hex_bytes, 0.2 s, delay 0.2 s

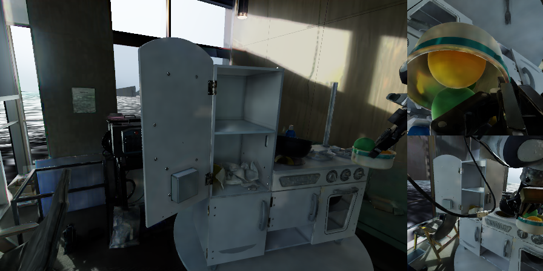R 594 199 653, -34 90 26, -63 -1 -78, 7. Camera 746, 1 22 97, 100 -3 0

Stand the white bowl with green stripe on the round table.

93A7F2A8080080E7F9FFF
